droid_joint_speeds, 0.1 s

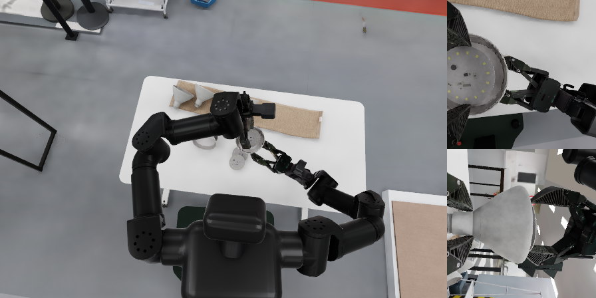R joints -38 -62 90 -92 -49 -56 12, 401 -100 214, 48 87 14, 87 -49 7, 35. L joints -87 12 -74 -97 12 77 -84, 408 -81 289, -19 -31 -93, -98 16 15, 76. Camera 13 33 1354, 31 -1 -95, 2 -100 1

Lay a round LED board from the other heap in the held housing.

[0.00, 0.00, 0.00, 0.00, 0.00, 0.00, 0.00, 1.00, 0.08, -0.02, -0.01, -0.03, -0.02, -0.04, 0.08, 0.30]
